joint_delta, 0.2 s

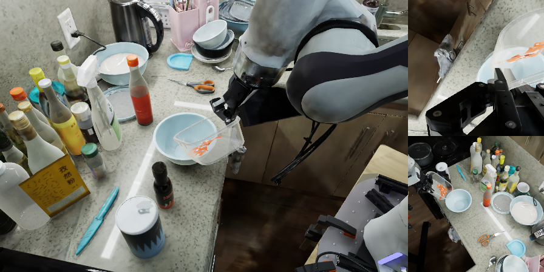R joints 9 -26 9 -155 -4 144 51, 424 118 225, 26 -4 -97, 46 88 9, 7. Camera 178 492 666, 44 -50 -74, -75 -66 0

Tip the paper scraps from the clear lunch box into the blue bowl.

R508493493498506497495494
